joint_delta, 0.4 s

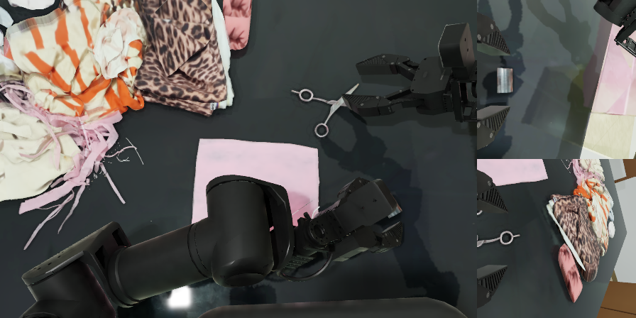R joints -5 -34 0 -106 -8 39 66, 493 -197 102, 35 73 -58, 86 -49 -10, 70. L joints -26 14 -65 -122 47 65 26, 260 -226 84, 31 -68 -66, -91 -42 0, 68. Camera 146 34 815, 28 -1 -96, -5 -100 0

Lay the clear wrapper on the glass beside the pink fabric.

R500500500500500500500499 L520530528435529532520499
